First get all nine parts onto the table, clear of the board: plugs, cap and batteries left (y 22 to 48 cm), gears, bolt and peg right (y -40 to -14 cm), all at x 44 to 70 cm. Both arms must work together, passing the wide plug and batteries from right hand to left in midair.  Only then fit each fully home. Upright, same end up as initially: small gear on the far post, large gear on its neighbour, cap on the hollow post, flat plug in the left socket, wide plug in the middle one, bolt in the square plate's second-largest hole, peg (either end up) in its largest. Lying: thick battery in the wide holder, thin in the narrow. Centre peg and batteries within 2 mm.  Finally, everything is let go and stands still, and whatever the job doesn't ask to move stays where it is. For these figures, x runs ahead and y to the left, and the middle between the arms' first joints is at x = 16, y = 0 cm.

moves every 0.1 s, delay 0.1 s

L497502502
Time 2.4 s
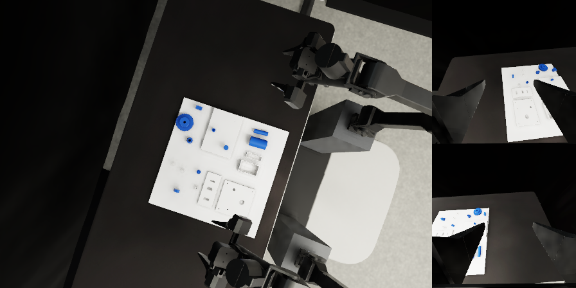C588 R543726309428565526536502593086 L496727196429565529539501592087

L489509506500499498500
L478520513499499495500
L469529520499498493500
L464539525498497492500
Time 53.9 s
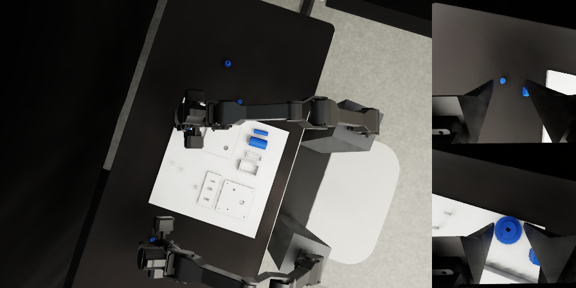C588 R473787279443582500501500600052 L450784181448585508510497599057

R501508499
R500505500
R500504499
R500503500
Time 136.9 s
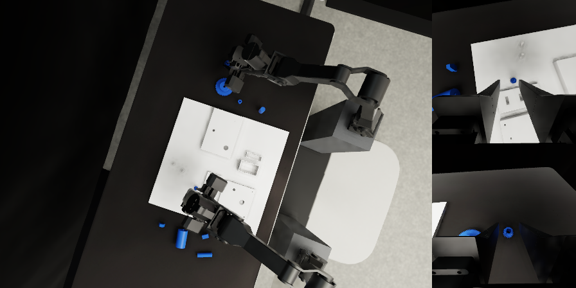C588 R510787331433567532542499591036 L484780219456586526550499587033

hold
L498502487499497499500
L495507454498487496500
L497514414497476492500
L506518391497469489500
L519519391497467488500
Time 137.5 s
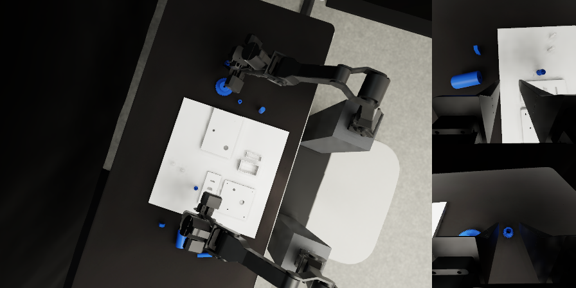C588 R510787331433567532542499591036 L484783196457589514530499595033

L526516411498471490500
L522511444499481493500
L511504477500492497500
L503500496
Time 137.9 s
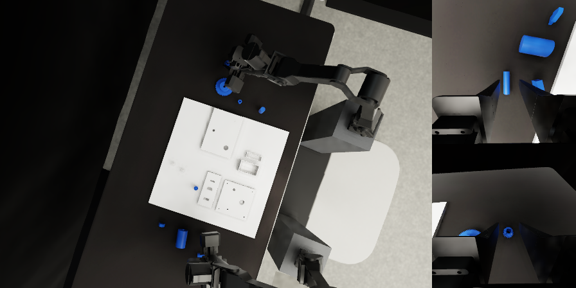C588 R510787331433567532542499591036 L492788166466594499496500600033

hold
hold
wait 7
L499506500
L498511500
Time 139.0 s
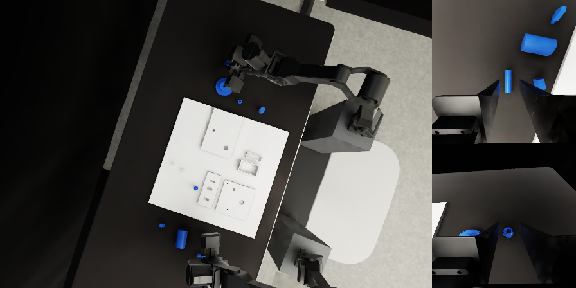C588 R510787331433567532542499591036 L492788166466594499496500600033

L499516500
L499513500
L499509500
L500507500
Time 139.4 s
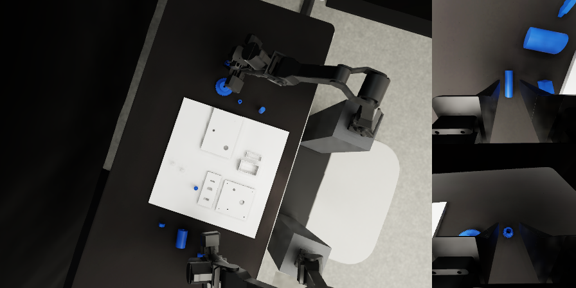C588 R510787331433567532542499591036 L492793166466594498496500600033

L500505500
hold
L500500500499500500474
L500500500499500500474
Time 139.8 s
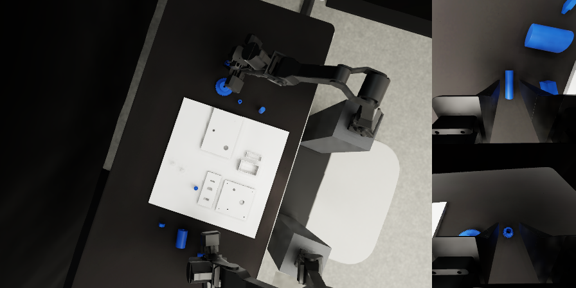C588 R510787331433567532542499591036 L492794166466594498496500600027

L500500500500500500486
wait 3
L499498500
L500497500
L500496500
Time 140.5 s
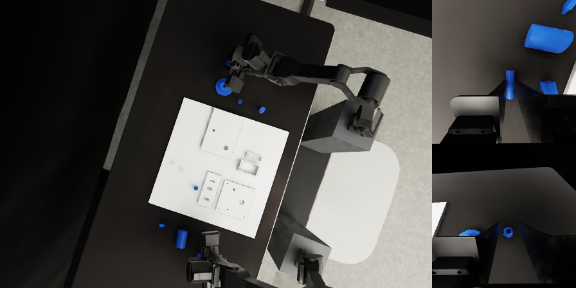C588 R510787331433567532542499591036 L492794166466594498496500600011

L500495500
L504486507500501500490
L508478514500502500490
L510475518
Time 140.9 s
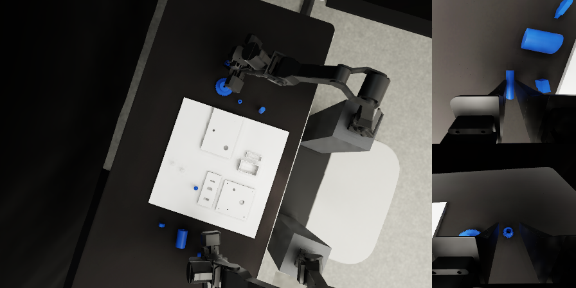C588 R510787331433567532542499591036 L493790168466594499497500600011

L509475518500502500490
L505484511
L502495503
hold
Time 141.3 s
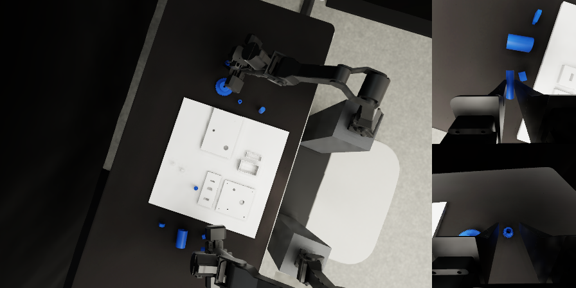C588 R510787331433567532542499591036 L495782173466594499499500600011

hold
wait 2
L500501504
L501500515500502500490
L501500529500504499490
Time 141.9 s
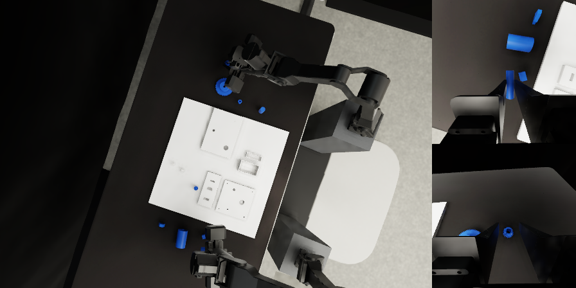C588 R510787331433567532542499591036 L495782174466594499499501600011

L502500543501505499490
L505499555501505499490
L510500564501506499490
L517500571500508499490
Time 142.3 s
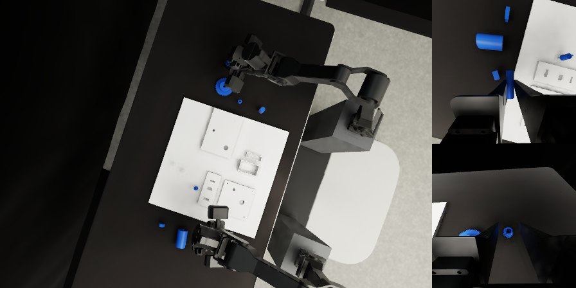C588 R510787331433567532542499591036 L497782192467594502506500600011

L526501574500508500490
L534501575500508500490
L541503572500508500490
L545502567501508500490
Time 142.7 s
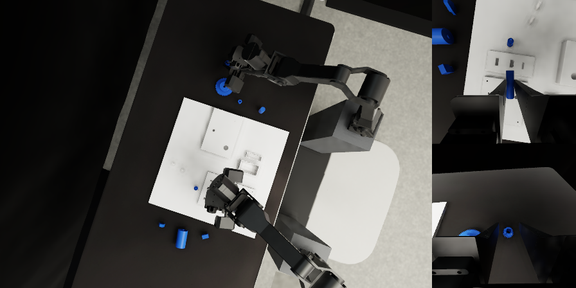C588 R510787331433567532542499591036 L508783222468595505518500598011

L548502558501508501490
L547502549501506501490
L542502538500505501490
L532501527500504501490
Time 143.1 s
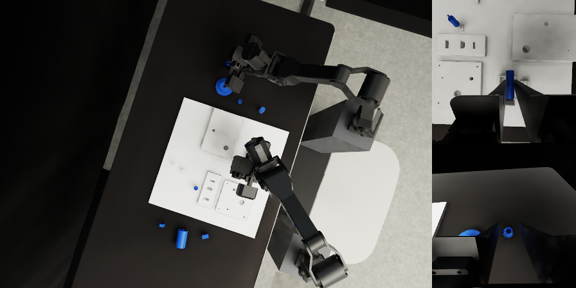C588 R510787331433567532542499591036 L526784244468594509528500596011

L519500516
L507500506
hold
hold
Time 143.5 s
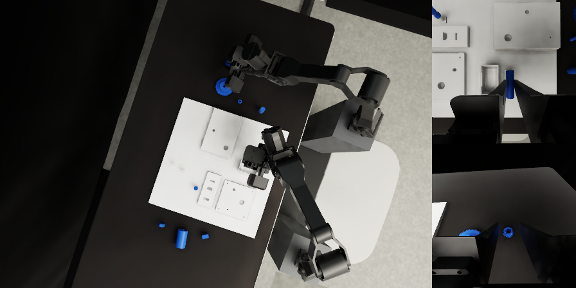C588 R510787331433567532542499591036 L533784250467594510531501595011

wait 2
L500502500
L501504501
L500505500
L500505500
L500505499500500499490
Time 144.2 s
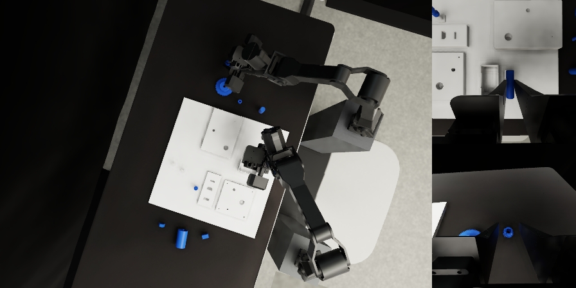C588 R510787331433567532542499591036 L533786250467594510531501595011

L500505500
L501505500
L501505500
L501504500
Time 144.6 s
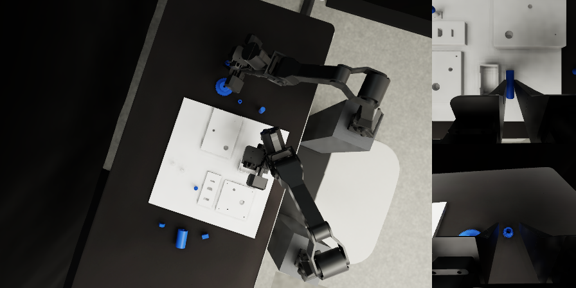C588 R510787331433567532542499591036 L533787249467594510531500595011

L501504500
L500504499
L500503499
L500503500
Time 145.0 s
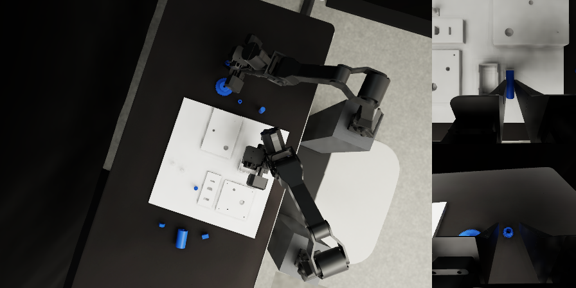C588 R510787331433567532542499591036 L533789249467594510531500595011

L500502500
L500503500
L500503500
L500502500
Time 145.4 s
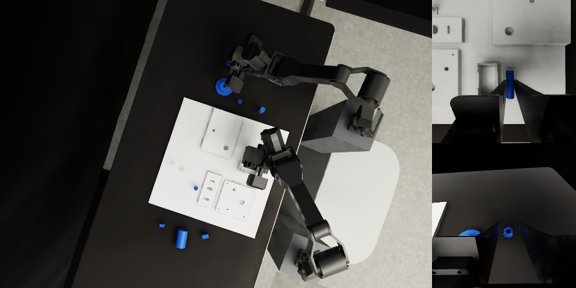C588 R510787331433567532542499591036 L533790249467594510531500595011

L500503500
L500503500
L500503500
L500504500
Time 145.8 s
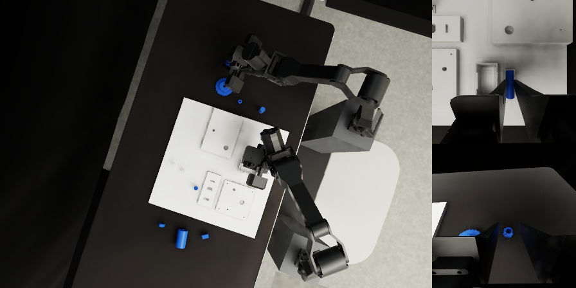C588 R510787331433567532542499591036 L533791249467594510531500595011

L500503500
L500502500
L500503499
L500504499
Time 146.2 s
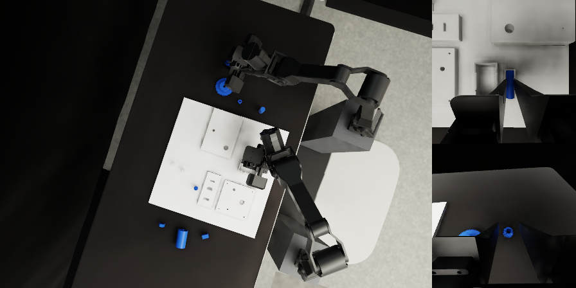C588 R510787331433567532542499591036 L533791249467594510531500595011

L500500500
L500500500
hold
hold
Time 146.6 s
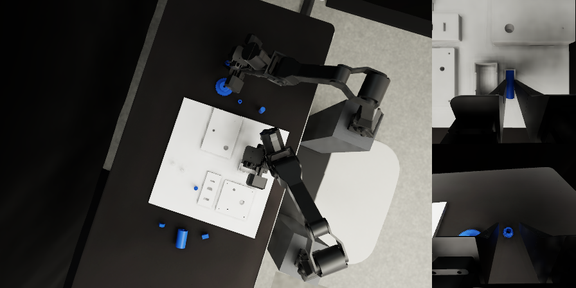C588 R510787331433567532542499591036 L533791249467594510531500595011

hold
L500501500500500500514
L500501500500500500510
L500501499500500500510
hold
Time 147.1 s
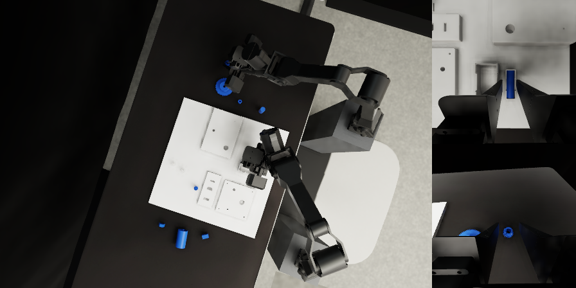C588 R510787331433567532542499591036 L533792250467594510531500595022

hold
hold
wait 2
L501495500
L500490500
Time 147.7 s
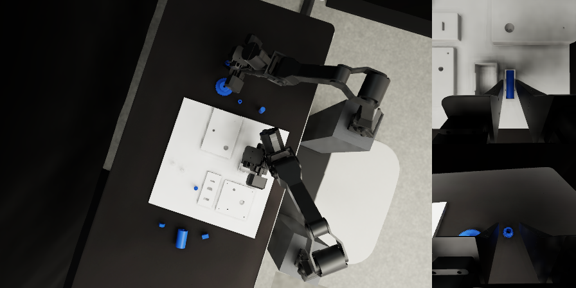C588 R510787331433567532542499591036 L533792250467594511531500595021

L495482494500496500532
L490477488500492500532
L487474486501490500519
L487474486501490500500
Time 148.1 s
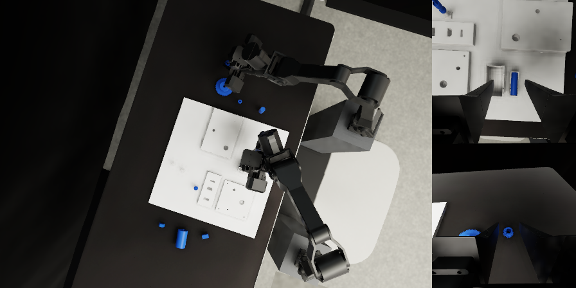C588 R510787331433567532542499591036 L531785246467594508524500597054

L492485492500494500500
L497495497
hold
hold
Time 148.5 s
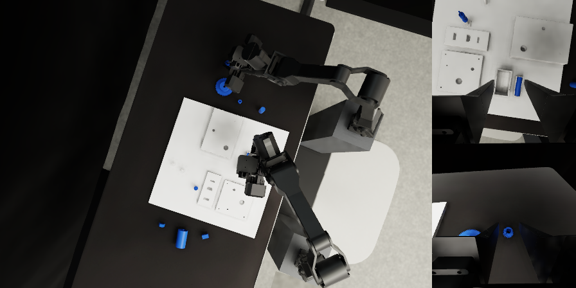C588 R510787331433567532542499591036 L528779243466594506517500599053

hold
L495500499500497500500
L480500492501488499500
L461501481501477499500
L444502469501466498500
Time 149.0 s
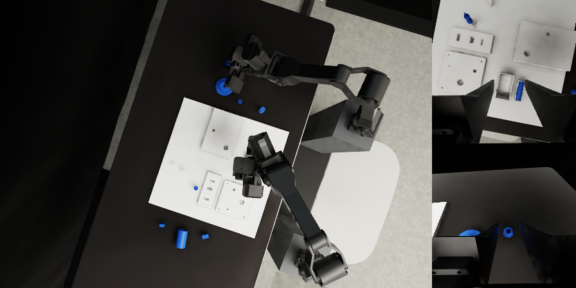C588 R510787331433567532542499591036 L523780241466594503507500600053

L434503456500459498500
L429503443500453498500
L430505431501450499500
L436506423501449500500
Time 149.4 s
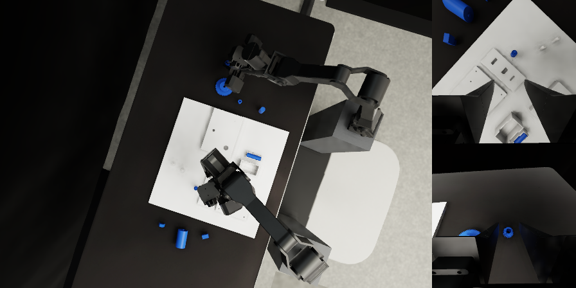C588 R510787331433567532542499591036 L497781222472595484450500586053

L445507418500451500500
L456506419499455500500
L469506428499462500500
L480505445499471501500
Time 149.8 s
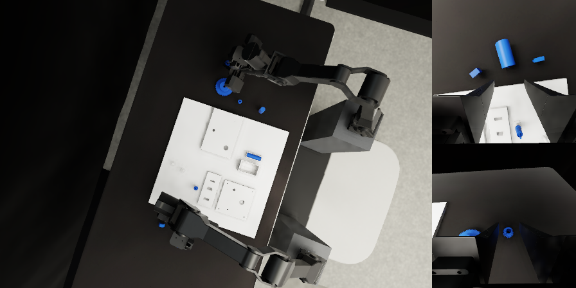C588 R510787331433567532542499591036 L477784191488594469407500537053

L490503466500482501500
L496501487500493500500
L499500498
hold
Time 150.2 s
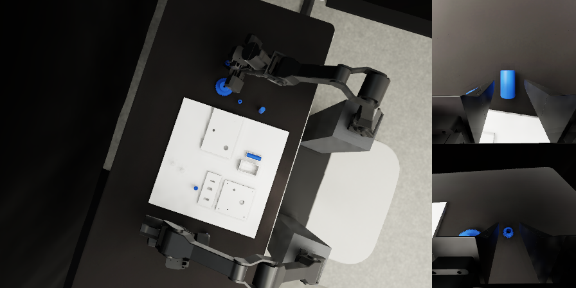C588 R510787331433567532542499591036 L473785179494594466401500516053

hold
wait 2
L500504501
L500507502
L500511502
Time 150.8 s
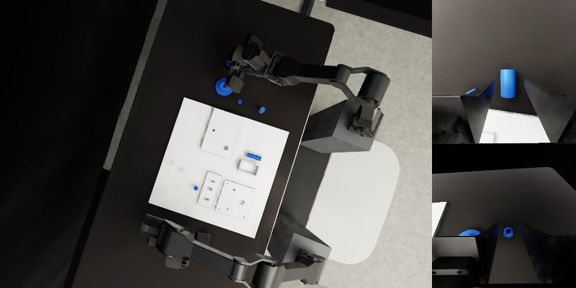C588 R510787331433567532542499591036 L473785179494594466401500516053

L501513501
L500513501
L500510500
L500507500
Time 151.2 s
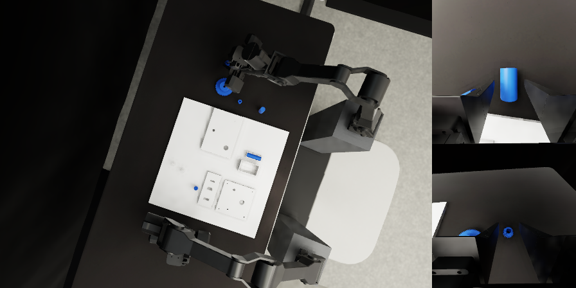C588 R510787331433567532542499591036 L473790179495594466401500516053

L500506500
L501505500
L501503501
L500500500500499500469
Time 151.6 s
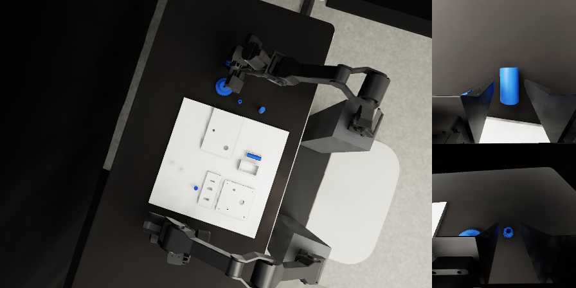C588 R510787331433567532542499591036 L473792179495594466401500516053

L500500500500499500469
L500500501500500501483
L500500500500500500494
L500500500500500500494
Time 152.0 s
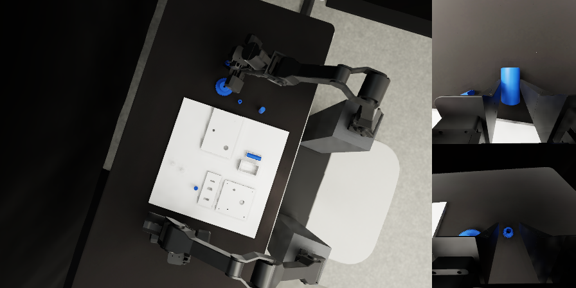C588 R510787331433567532542499591036 L473792179494594466401500516029

L500500500500500500494
L500499501500500500504
L500497500
L500495500
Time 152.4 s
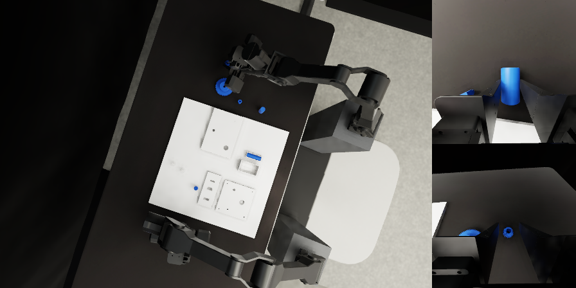C588 R510787331433567532542499591036 L473792180494594466401500516029

L500493500
L506486506500505500490
L511478512500509501504
L509485509500507500500
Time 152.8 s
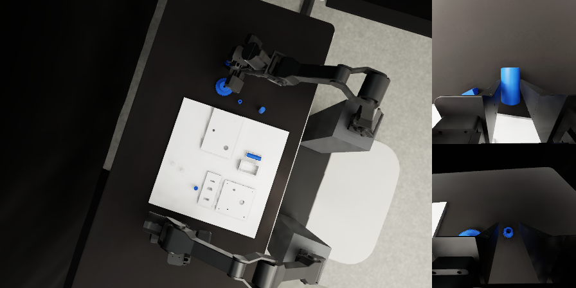C588 R510787331433567532542499591036 L474788181493594466402500519029

L503495503
hold
L500500500500500500490
hold
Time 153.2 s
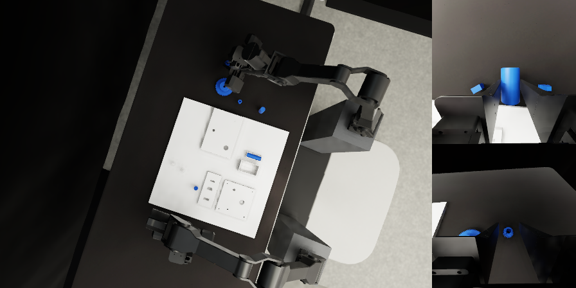C588 R510787331433567532542499591036 L476785182492594467403500524029

L500500500500500500504
hold
L501499504500503500500
L505499516501509500500
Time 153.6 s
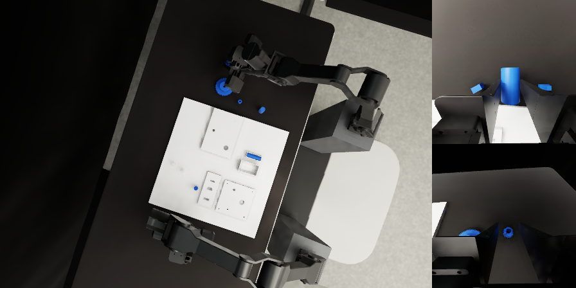C588 R510787331433567532542499591036 L476785183492594467403500524029

L512498532501518500500
L520498546501527499500
L527497556501535499500
L536496562501540499500
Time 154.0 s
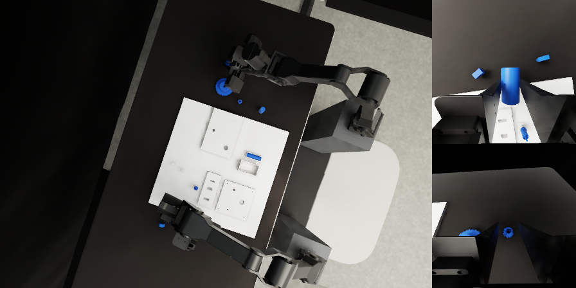C588 R510787331433567532542499591036 L481784196484595472413500550029

L544496564501543500500
L551497562500545500500
L556498557500546501490
L559499551500546502504
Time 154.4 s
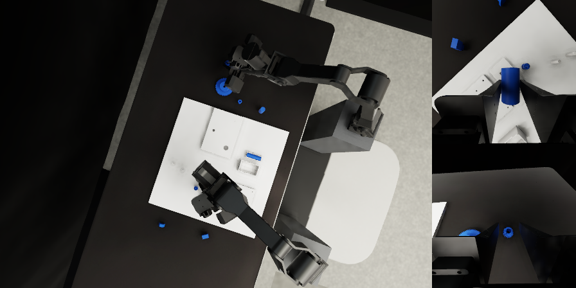C588 R510787331433567532542499591036 L499783221472595487458500591029

L558499542500543502500
L554500533499538502500
L546500524499531502500
L536501516500523502490
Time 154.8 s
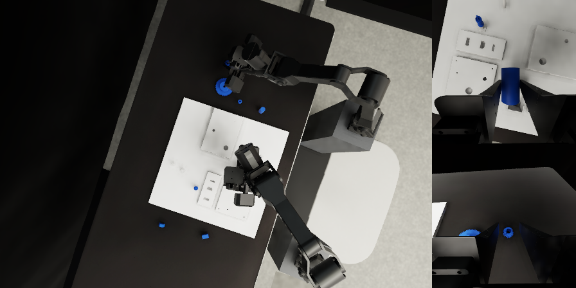C588 R510787331433567532542499591036 L521783237468594505514500599029

L521500508500514501490
L508499504500506501504
L502499501
hold
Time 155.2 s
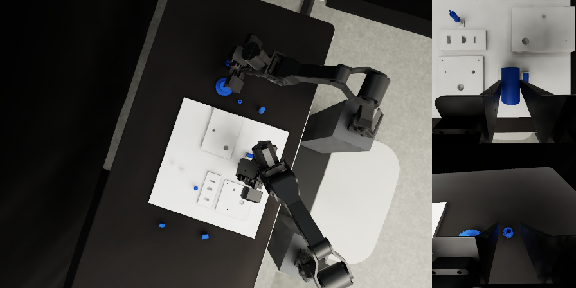C588 R510787331433567532542499591036 L529783240468594510531500595029

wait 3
L500502500
L500504500
L500505500
L500504500501500500490
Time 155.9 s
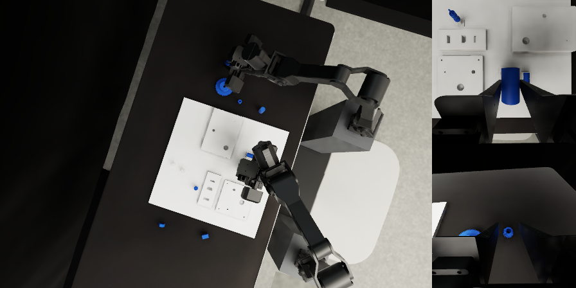C588 R510787331433567532542499591036 L529783240467594511531500595029

L500504499500500500504
L500503500
L500502501
L500502501
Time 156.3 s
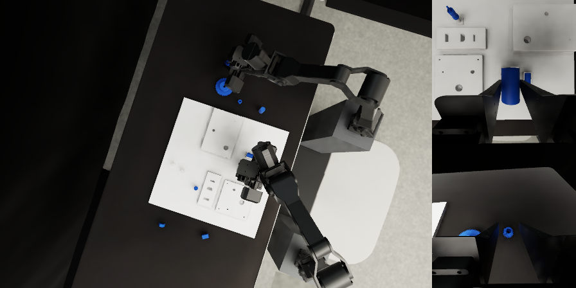C588 R510787331433567532542499591036 L529785240467594511531500595029

L500502500500500500490
L500503500
L500503499500500500504
L500502500
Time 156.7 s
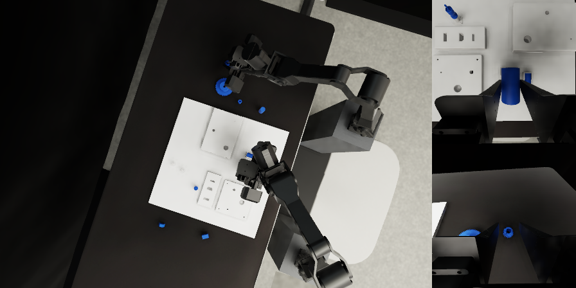C588 R510787331433567532542499591036 L529786240467594511531500595029

L501502500
L501503500
L500504500
L500505500
